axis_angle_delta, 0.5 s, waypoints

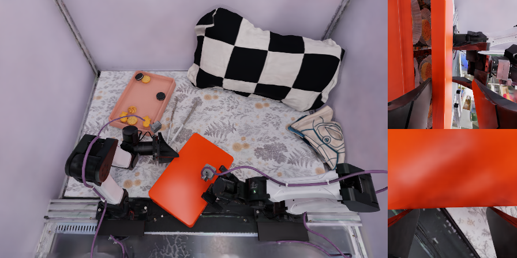R 70 -64 60, 38 52 -77, 83 -55 5, 89. L 198 101 109, 11 -98 -15, -9 -16 98, 49. Camera -180 6 971, 50 2 -86, 1 -100 -2

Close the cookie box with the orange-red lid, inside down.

right position: -0.2 0.9 0.6; rotation: 0.91 0.34 0.24 3.0; gripper: 8.9
left position: 0.1 0.0 0.0; rotation: 0.30 -0.08 0.95 0.3; gripper: 5.0
